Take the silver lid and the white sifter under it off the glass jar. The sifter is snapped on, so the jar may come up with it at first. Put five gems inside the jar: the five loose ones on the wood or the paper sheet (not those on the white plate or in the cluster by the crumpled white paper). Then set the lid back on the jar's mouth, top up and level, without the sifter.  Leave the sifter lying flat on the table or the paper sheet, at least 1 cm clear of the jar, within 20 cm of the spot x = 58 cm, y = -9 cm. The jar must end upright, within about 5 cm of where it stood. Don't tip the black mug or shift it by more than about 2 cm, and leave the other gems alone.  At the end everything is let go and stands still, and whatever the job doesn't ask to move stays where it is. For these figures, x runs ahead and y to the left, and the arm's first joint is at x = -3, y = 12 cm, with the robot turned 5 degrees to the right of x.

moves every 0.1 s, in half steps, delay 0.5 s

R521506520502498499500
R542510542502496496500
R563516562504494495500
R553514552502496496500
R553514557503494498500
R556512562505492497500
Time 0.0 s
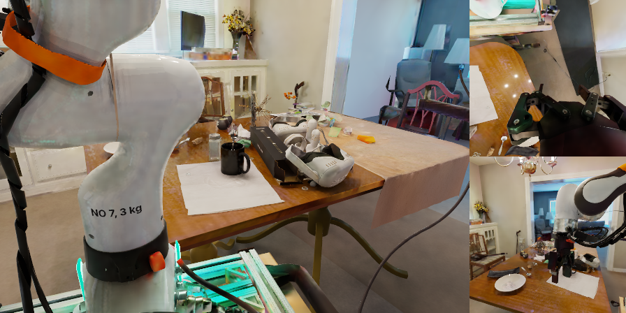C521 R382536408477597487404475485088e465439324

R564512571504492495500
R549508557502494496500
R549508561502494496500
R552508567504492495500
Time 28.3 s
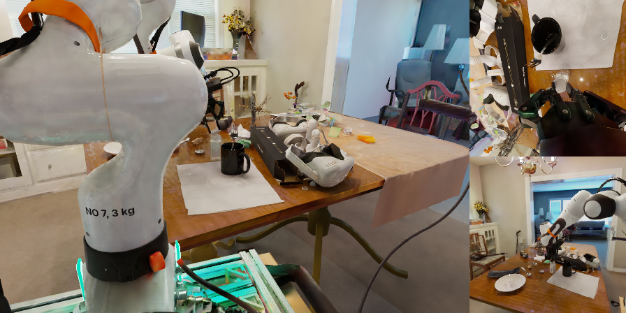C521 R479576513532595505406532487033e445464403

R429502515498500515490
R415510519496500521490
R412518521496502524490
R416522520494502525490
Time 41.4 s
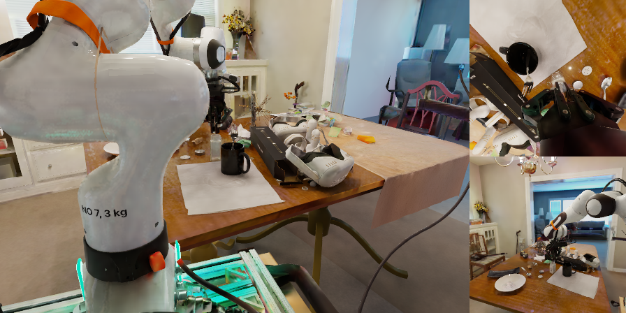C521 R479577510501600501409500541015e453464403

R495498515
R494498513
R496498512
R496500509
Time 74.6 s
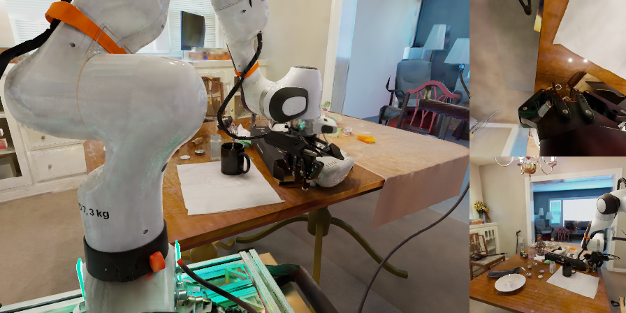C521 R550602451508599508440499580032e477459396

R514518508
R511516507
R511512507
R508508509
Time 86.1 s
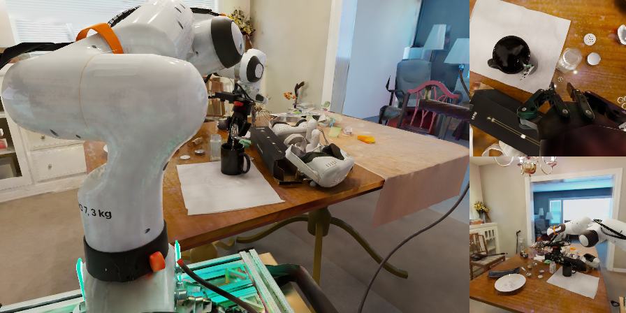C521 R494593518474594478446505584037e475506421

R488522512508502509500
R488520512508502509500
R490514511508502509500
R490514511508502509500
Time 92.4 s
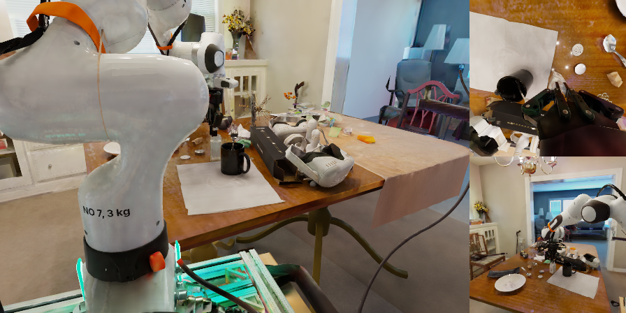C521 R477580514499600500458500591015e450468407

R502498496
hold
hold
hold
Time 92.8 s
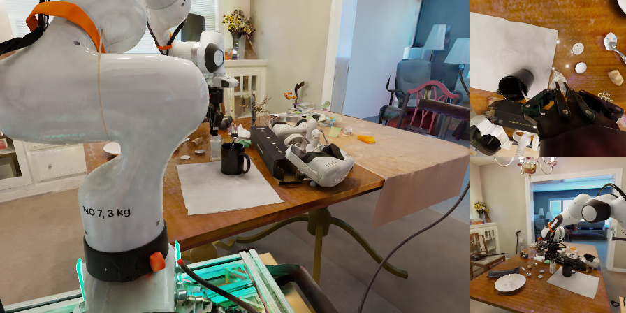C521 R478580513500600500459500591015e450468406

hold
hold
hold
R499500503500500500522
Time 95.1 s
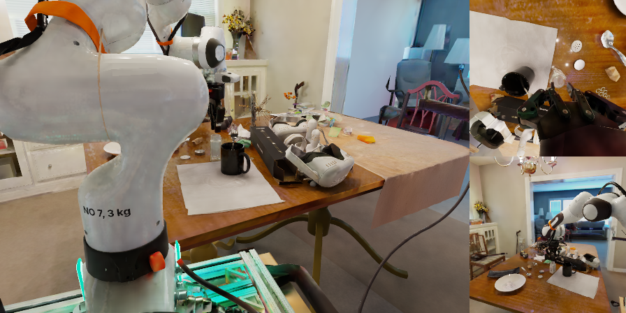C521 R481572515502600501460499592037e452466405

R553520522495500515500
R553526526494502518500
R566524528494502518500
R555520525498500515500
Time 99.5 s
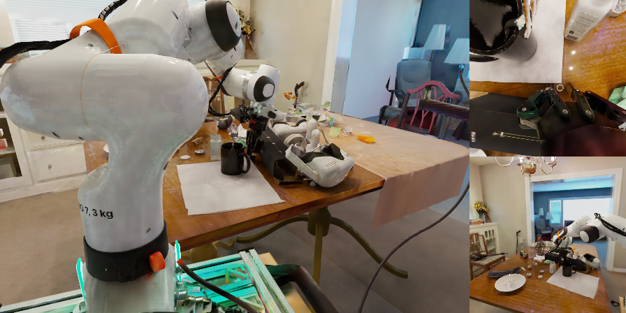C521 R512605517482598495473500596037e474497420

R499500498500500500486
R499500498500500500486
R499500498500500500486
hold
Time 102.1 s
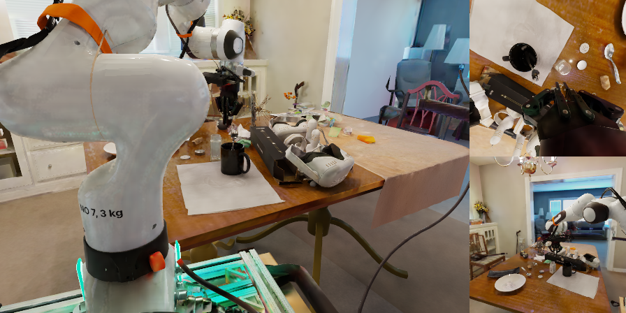C521 R486570516495600499428498569015e458469408

R504516495501494495490
R503508498501496495490
R505504501501496495490
R507504503501496495490
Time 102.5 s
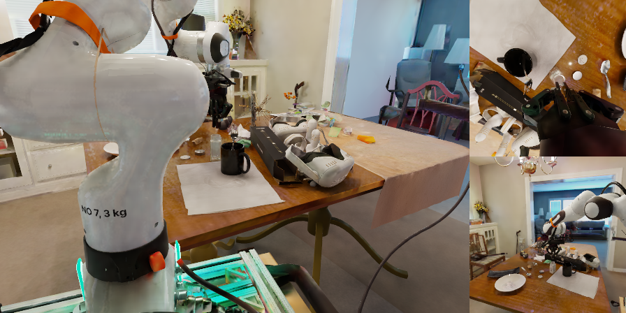C521 R480574513498600500421498561015e454465405

R507504503501496495490
R508504505501496495490
R510502505501498495490
R511496507501498495490
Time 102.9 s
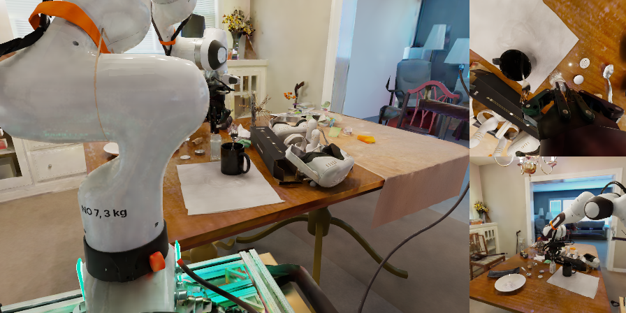C521 R478578512498600500419498559015e453465405

R514494508
R516492507
R516492507
R516490507
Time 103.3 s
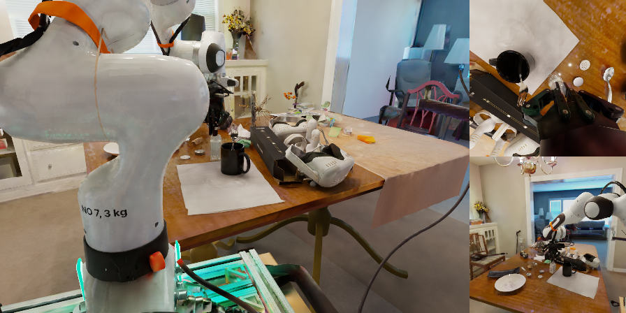C521 R477580512498600501418498557015e453465405

R514492508
R511492507
R509492506
R503494505
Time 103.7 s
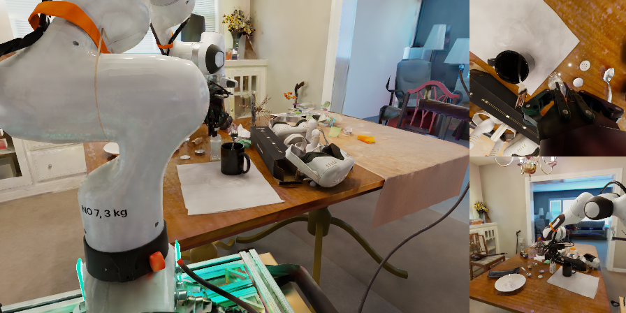C521 R477580512499600501418498557015e453465405

R500496504
hold
hold
hold
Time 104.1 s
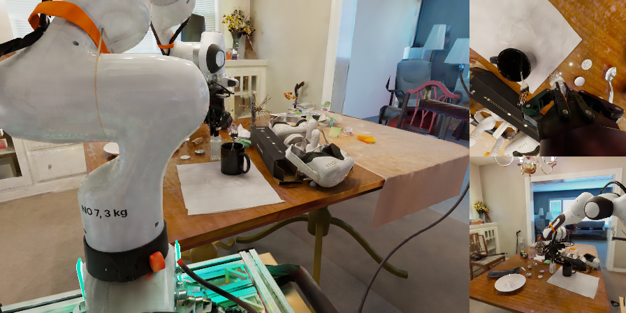C521 R479579512500600502418499557015e453465405

R501504497
R501504497
hold
hold
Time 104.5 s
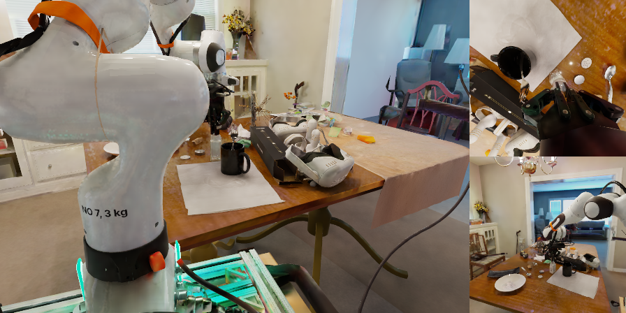C521 R479579513501600502417499556015e453465405

hold
hold
hold
R499502503499502498523
R499502503499500498523
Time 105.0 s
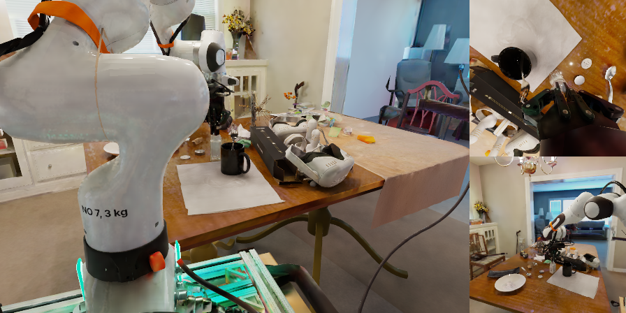C521 R479579512500600501417499556015e453465405

R501500502500500500522
R500500500500500500521
R500500500500500500512
hold
hold
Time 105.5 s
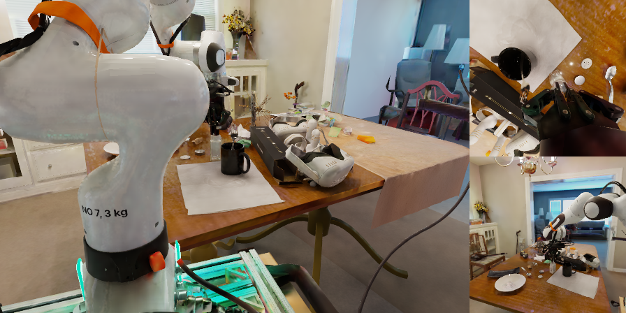C521 R479579512501600501418500557016e453466405

hold
hold
hold
hold
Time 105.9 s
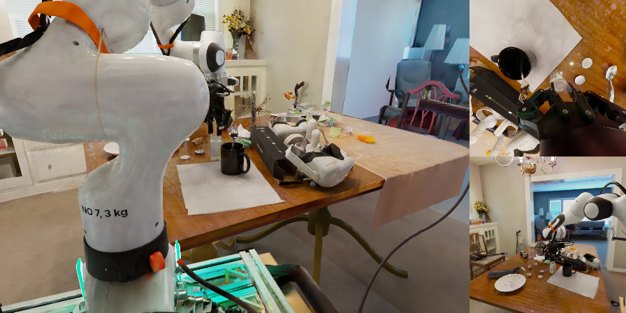C521 R479579513501600501418500557038e453466405

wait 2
R481488519500492500506
R461478540500484500507
R456474548500480500505
R445482559500474500510
R443492568500468500510
R444500569501466502507
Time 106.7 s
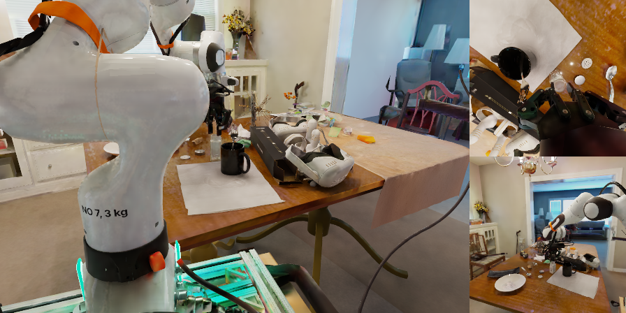C521 R478579513501600501418500557039e452466406

R452530567501468502500
R460558562501468502500
R473568552500472500500
R485584537499478503500
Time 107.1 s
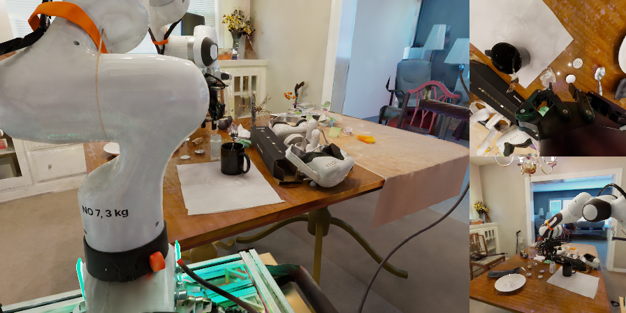C521 R470574520501600501413501549055e451469408

R496590528501482502500
R502588522502484503500
R504562521505486504500
R504552521505488504500
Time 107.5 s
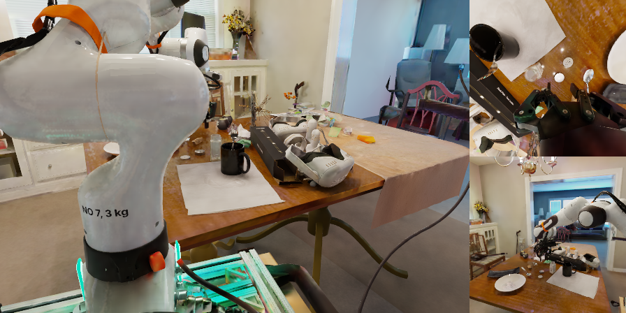C521 R462579527501600501407501537054e449477413

R501542521506490506500
R500538519506490506500
R500536519508490505500
R499534517508492505500
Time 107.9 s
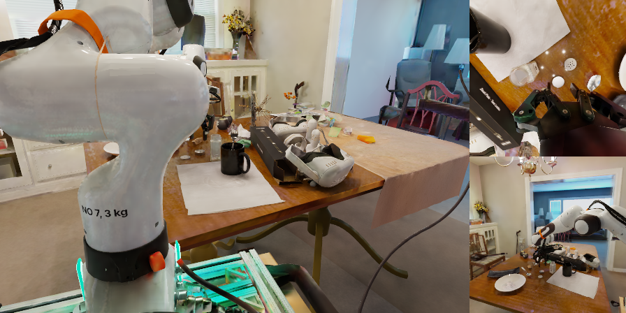C521 R461593528502600498405503531054e449485417

R499528517506492506500
R498524515506492506500
R499518517506492506500
R499518517506494506500
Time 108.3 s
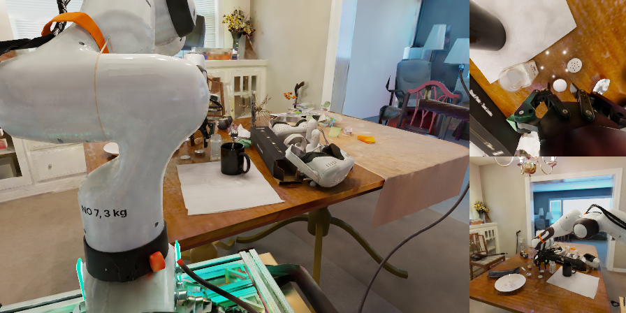C521 R462599528502600498404503529054e449489419

R499520517506494506500
R499516517506494506500
R499512517506494506500
R499508517508496505500
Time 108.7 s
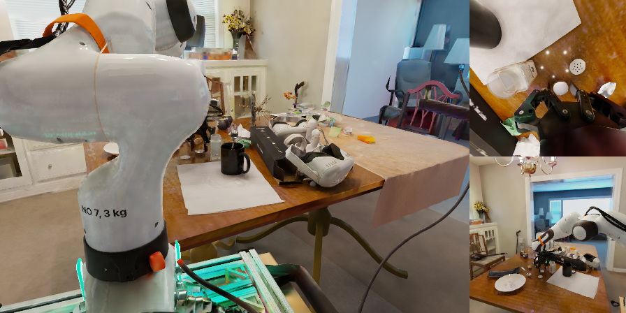C521 R462603528503600498404503528054e449491419

R499504517508496505500
R498502515506496506500
R498502513506496506500
R499502510506496506500
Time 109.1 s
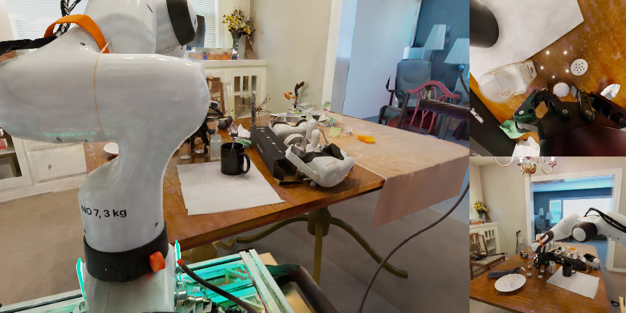C521 R462605528503600498404503527054e449493420

R500502507503498505500
hold
hold
R496500500
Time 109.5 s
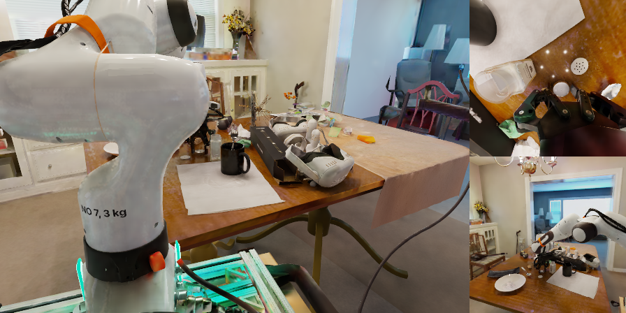C521 R461605530502600499404502527054e450493420

hold
hold
hold
hold
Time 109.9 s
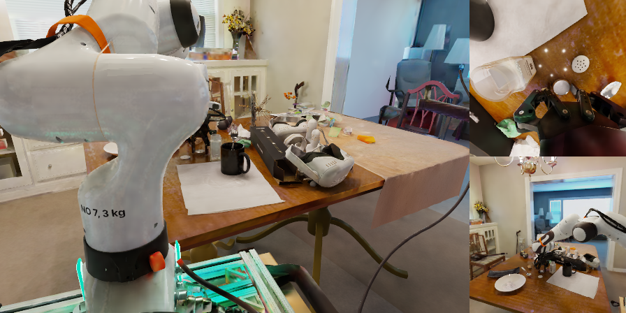C521 R462605530500600501403500526054e451493420

R500500500502500499460
R500500500500500500460
R502500499499500498460
R501500497499500498460
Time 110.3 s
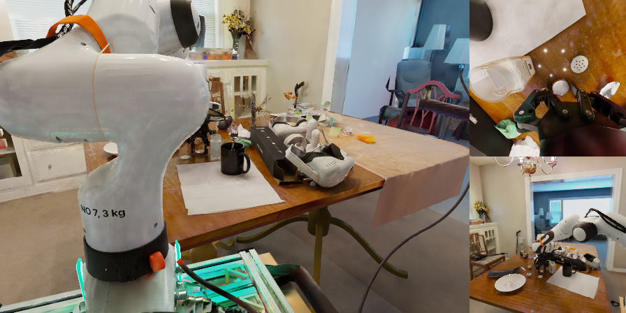C521 R461605530500600501403499526054e451493420

R501500497499500498460
R501500497499500498460
hold
hold
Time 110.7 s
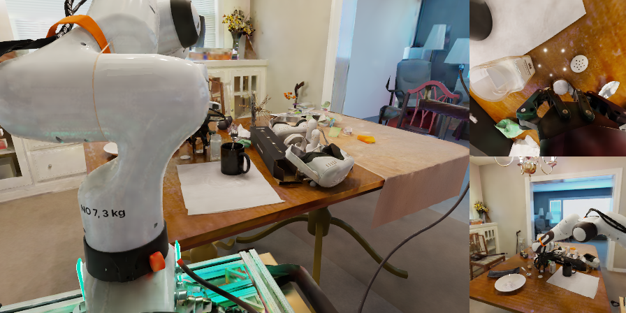C521 R461605531500600501403499526042e451493420

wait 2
R503460498
R503418498
R501378495
R501348490
R514342473494500501490
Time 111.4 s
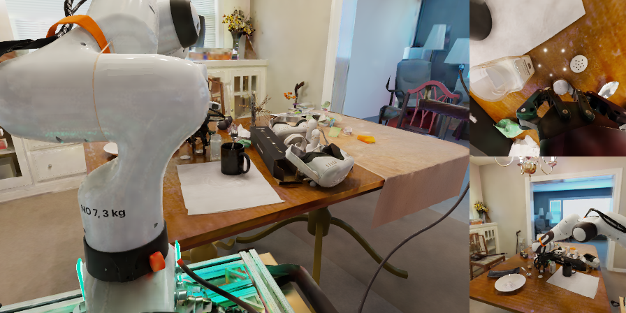C521 R461605531500600501403500525042e451493420

R528348457491500501490
R549390438485500502490
R564432424479500504490
R568466419476498503490
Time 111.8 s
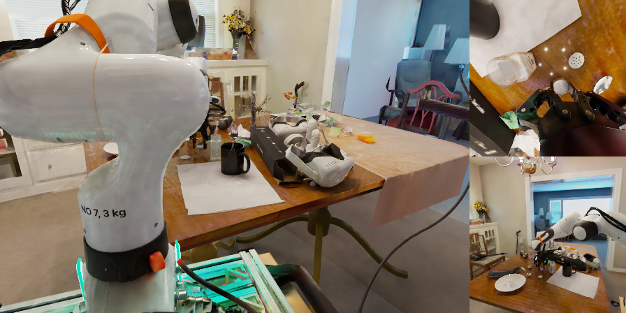C521 R462595533501600502403500525042e451489419

R564494424479498504490
R551506434482498501490
R539508441485498502490
R529504447489498502490
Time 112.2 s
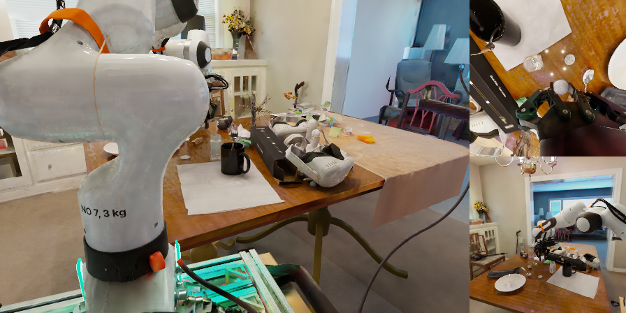C521 R466575528500600497403500526042e452481415

R524500455491498501490
R520496460491498501490
R516492465494498501490
R510494470
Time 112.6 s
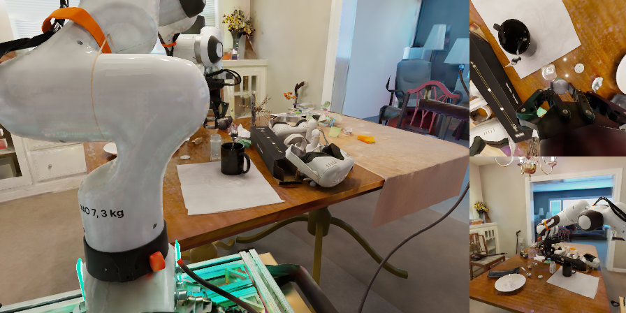C521 R476576521498599488404502526042e456479414

R506498475
R503502477
R502506480
R501502483
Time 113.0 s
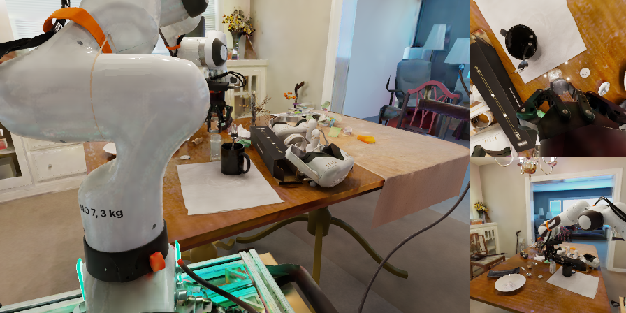C521 R478578517498599485404502526042e457479414

R502500487
R501496490
R501496490
R501496490
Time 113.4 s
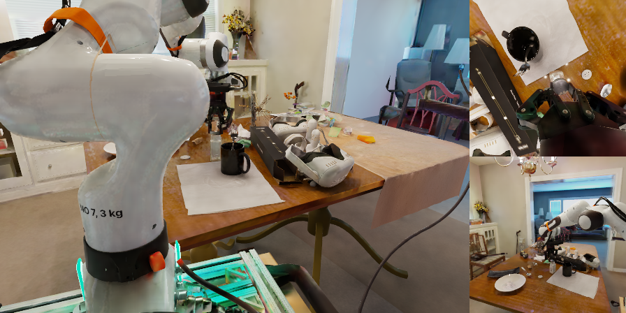C521 R479580516498599484404502526042e457479414

R501496490
R501496490
R499494491
R499494494
R500494496
R500496500
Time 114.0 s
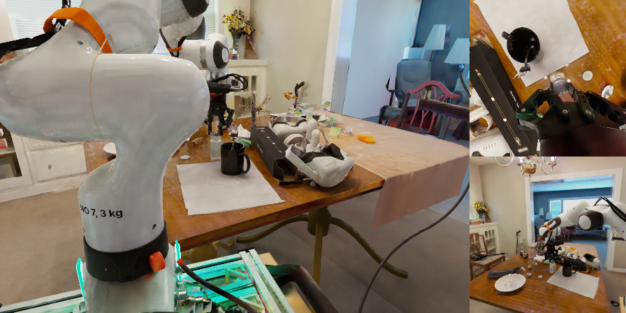C521 R479580515498599483403502526042e457479414

hold
hold
hold
hold
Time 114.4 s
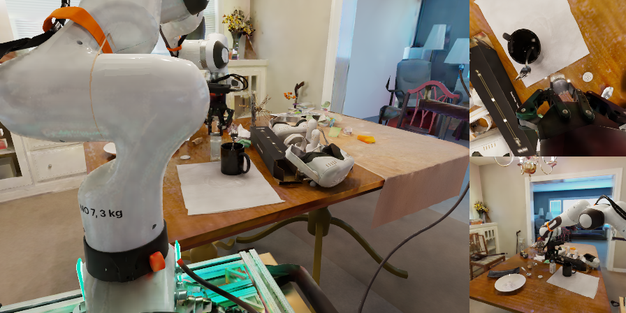C521 R479580514498599484403502525042e457477414

R501502497
R501504495
R500504488
R498502485
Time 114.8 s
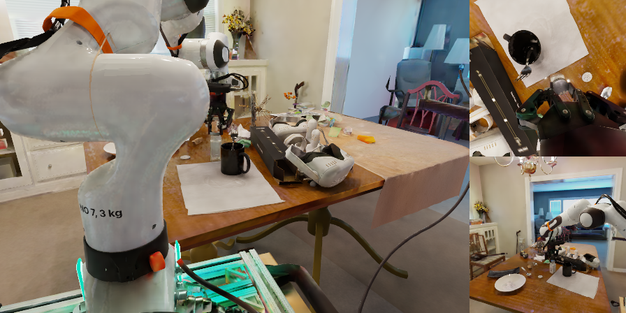C521 R479580514498599484403502525042e458477413

R497500488
R497500490
R497502495
R498506497
R499510498
R498512501
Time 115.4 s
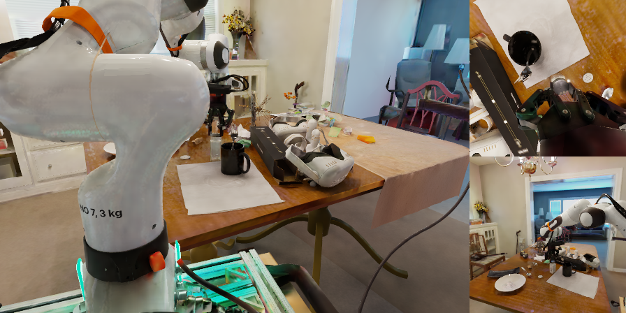C521 R479581513497599484403502526042e458476413

R498510501
R499508503
R501506502
R501506502
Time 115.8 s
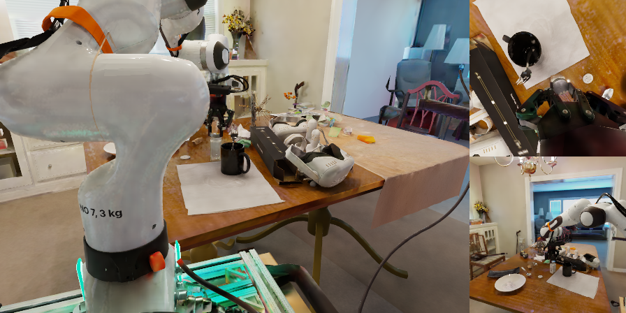C521 R479581513497599484403502526042e457476413

R501506502
R501506502
R501506502
R501506502
R502506503
R500504504
R500504504
R501504502
R501504502
R501504502
R501504502
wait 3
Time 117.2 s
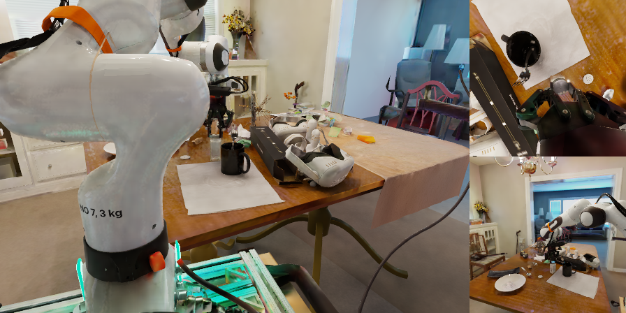C521 R479582513497599484403502525042e457476413

R501502502498500501522
R500502500498500501522
R500502500498500501522
R500498500498500501515
